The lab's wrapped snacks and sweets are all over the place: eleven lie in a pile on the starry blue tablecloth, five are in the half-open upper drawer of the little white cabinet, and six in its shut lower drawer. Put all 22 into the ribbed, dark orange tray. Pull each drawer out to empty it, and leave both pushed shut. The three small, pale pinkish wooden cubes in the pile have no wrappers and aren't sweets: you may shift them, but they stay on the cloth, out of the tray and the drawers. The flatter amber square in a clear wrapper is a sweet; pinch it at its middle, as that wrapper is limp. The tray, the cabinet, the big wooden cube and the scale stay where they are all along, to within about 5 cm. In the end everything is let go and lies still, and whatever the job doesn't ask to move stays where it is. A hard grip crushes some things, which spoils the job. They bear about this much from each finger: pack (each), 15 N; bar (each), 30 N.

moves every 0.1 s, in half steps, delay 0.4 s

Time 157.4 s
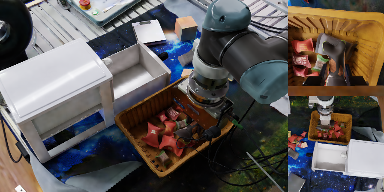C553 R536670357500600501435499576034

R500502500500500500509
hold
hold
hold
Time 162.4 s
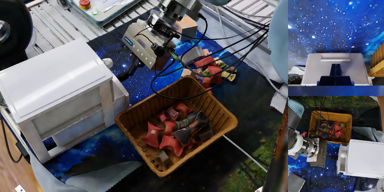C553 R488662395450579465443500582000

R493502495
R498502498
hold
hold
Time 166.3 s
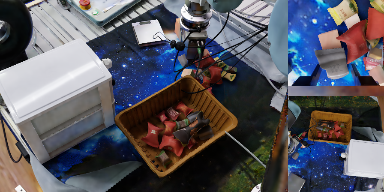C553 R539678429500600501497499600058

R500500500500500500488
R500498500500500500488
R500498500500500500488
R500498500500500500488
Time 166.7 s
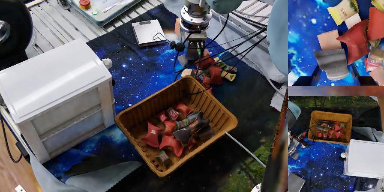C553 R539679429501600500497500600055

R500498500500500500488
R500498500500500500488
R500498502500500500488
R500498502500500500494
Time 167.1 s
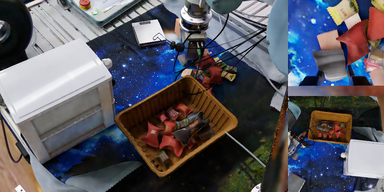C553 R539679429501600500497500600041

R500498500500500500494
R500498500500500500494
R500500500500500500504
hold
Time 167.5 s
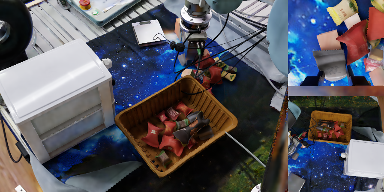C553 R539679429501600500497500600039

hold
R500470500
R500440500
R500404498
R499376496
R493354475
R487340456
R471364402
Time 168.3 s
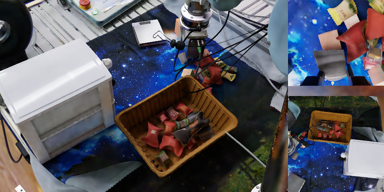C553 R539676429501600500497500600039

R456390354
R443438309
R435478278
R433500270
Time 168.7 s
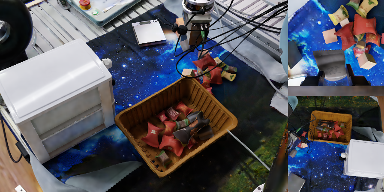C553 R539662428501600500497500600039

R435510268
R437518278
R438524284
R448554313
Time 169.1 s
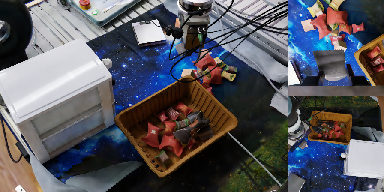C553 R532650406501600500497500600039

R455582340
R472612397
R487632445
R496616480
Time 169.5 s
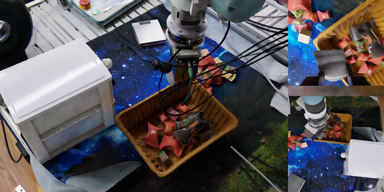C553 R524651380501600500497500600039

R502594500
R503562504
R503538504
R503522504
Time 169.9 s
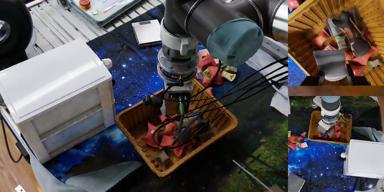C553 R520661366501600500497500600039

R502512502
R502506500500500500514
R502502500500500500512
R502500498500500500509
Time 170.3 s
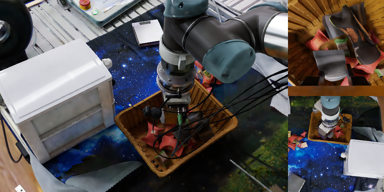C553 R520671366500600500497500600039

R500498498
hold
R500496500
R500496500
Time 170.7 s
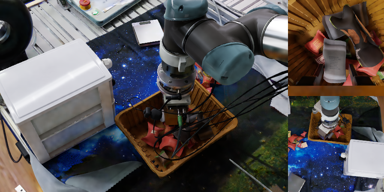C553 R520673366501600500497500600050

R500496500
R498496500
hold
hold
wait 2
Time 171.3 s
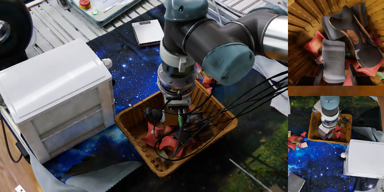C553 R521673366501600500497500600050

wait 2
R502470502500494500500
R503438504500488500500
R519416517502456500494
R536402530504428499494
R573414559504396501489
R575436561504402501493
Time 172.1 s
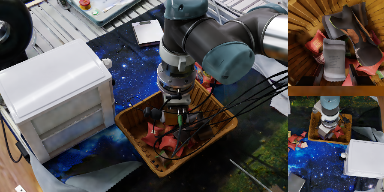C553 R520671366501600500496500600050

R599452581504386501495
R589470570504404501500
R601474580505390503500
R611474589505380503500
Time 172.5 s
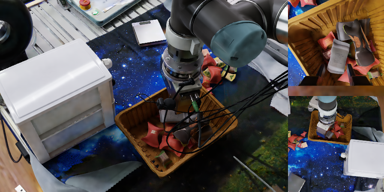C553 R523662368500600501476499597043

R611480591505364505500
R611488591503350507500
R599510579503344507500
R589534570502340508500
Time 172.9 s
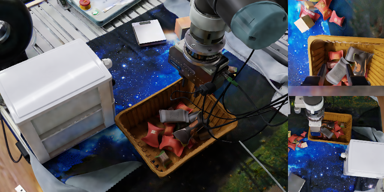C553 R535656378498600503432497574038

R569556554501360506500
R550572539501382506500
R531564523501416504500
R513552506498448502500
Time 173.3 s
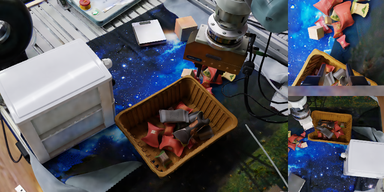C553 R545654387495600503407494536038

R504532499498472502500
R502520498498486500500
R502512498498494500500
R502508498
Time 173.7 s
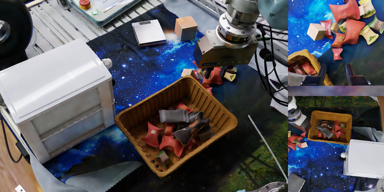C553 R553661393492600500402492481038

R502506498
R502504498
R502504498
hold
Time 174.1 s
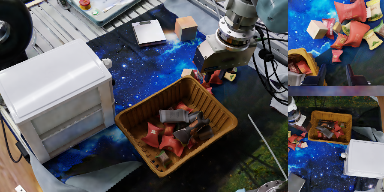C553 R553663393491600498404491472038

hold
R498534500
R496564499
R494584499
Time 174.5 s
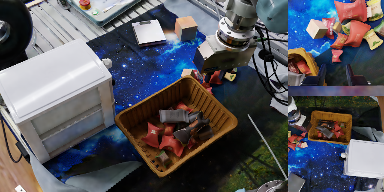C553 R553664393491600498404491472038

R494594499
R494572499
R496550499
R496528499
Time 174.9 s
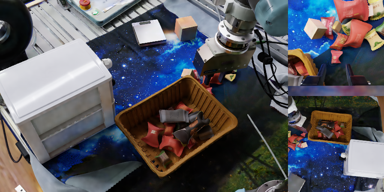C553 R553668393491600498404491472038

R496512499
R496506501
R498502500
R498500500502500500494
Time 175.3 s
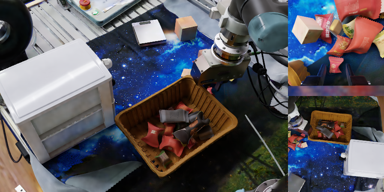C553 R553676393491600498404491472038

R498498500500500500494
R500498500500500500488
R500498500500500500488
R500498500500500500488
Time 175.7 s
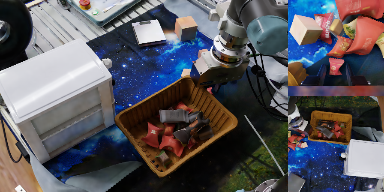C553 R552678393491600498404491472037

R500498500500500500488
R500498502500500500488
R500498502500500500489
R500498502500500500494
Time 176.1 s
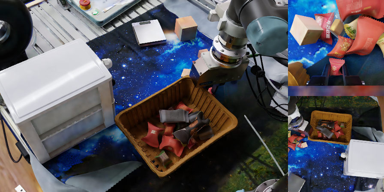C553 R552678393491600498404491472023

R500498502500500500494
R500500500500500500494
R500500500500500500504
hold
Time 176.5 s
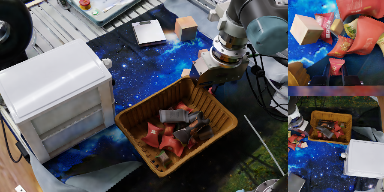C553 R552678393491600498404491472021

hold
R504468499
R504436501
R504394501
R502364500502500498500
R486338490503500495500
R470324481503500493500
R426364455504500491500
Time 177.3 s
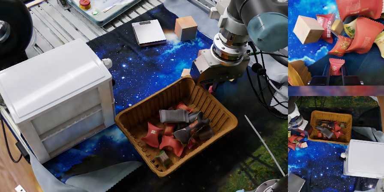C553 R552676393491600498404491472021

R390410436504500489500
R364494420504500489500
R351564413504500489500
R387616434502500491500
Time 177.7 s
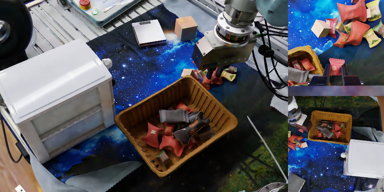C553 R552660393493600498404492472021

R430650456501500494500
R472632479
R499606494
R506568499
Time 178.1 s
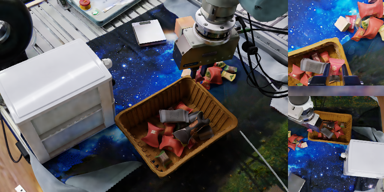C553 R538651385497600500404497472021

R508542500
R506524501
R504514499
R502508500500500500514
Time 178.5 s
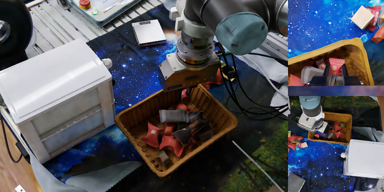C553 R530668381499600501404500472021

R502506500500500500512
R502504500500500500509
hold
hold
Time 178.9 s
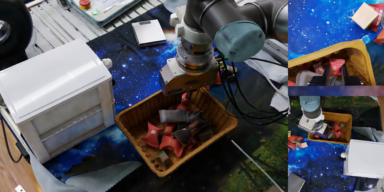C553 R531671381499600501404500472022

hold
hold
hold
hold
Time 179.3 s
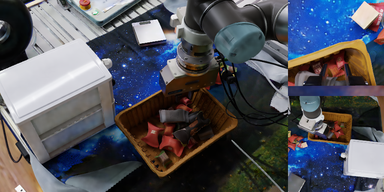C553 R531672381499600501404500472032

hold
R500470500
R500442500
R505412507500506500500
R511390514500512502500
R541406541499524506517
R565428565498532509517
R603458600498538511511
R633484629498542511500
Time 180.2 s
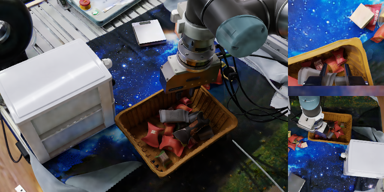C553 R531667381500600500404500472032

R643500641500542512500
R646510643500542512500
R618510616500532510500
R590508588501522506500
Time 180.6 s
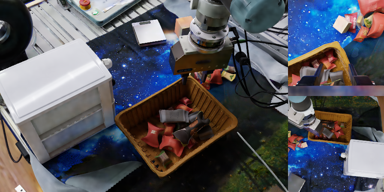C553 R537658386497600500402497482048

R558504556501512504500
R533502532500506502500
R516500517
R506498511
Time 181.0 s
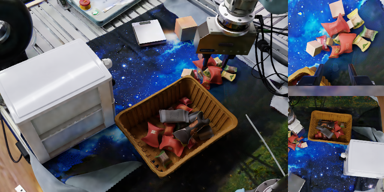C553 R555658404492600500400492500048

R503498506
R501498504
hold
hold
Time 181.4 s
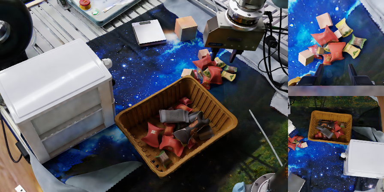C553 R560659409491600501400491504048

hold
R498528500
R496556499
R496588499
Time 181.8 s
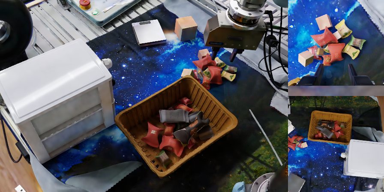C553 R561659409491600501400491504048

R493610497
R493602497
R493586497
R493558497
R495536497
R497520496
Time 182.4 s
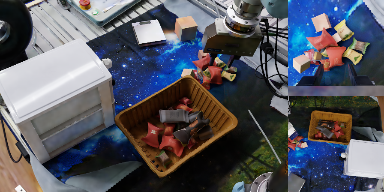C553 R560667410491600501401491504048

R497512496
R497506496
R497504496
R499502496500500500495
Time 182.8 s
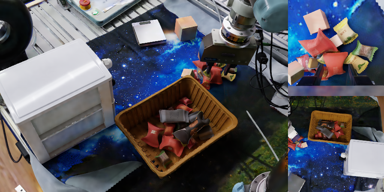C553 R560675410491600501401491504048

R500500498500500500495
R500498498500500500493
R500498500500500500493
R500498500500500500493
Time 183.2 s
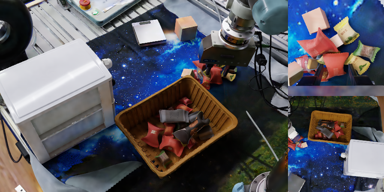C553 R560676410491600501401491504048

R500498502500500500493
R502498502500500500493
R500498502500500500493
R500496502502500500493
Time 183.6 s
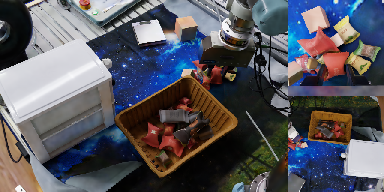C553 R559676409491600501401491504039

R500496502502500500495
R500498502502500500495
R500500502500500500506
hold
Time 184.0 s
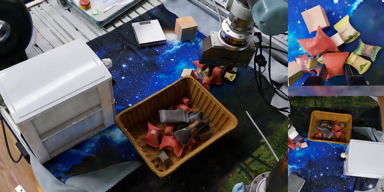C553 R559676409491600500401491504035

hold
hold
R502470500
R506440499
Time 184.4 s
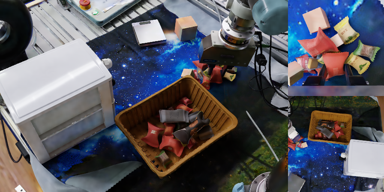C553 R559676410491600501400491504035

R503404493500492498500
R500374490502484498500
R476358462501462496500
R455348435501444494500
R417368386502430491500
R385390345502422491500
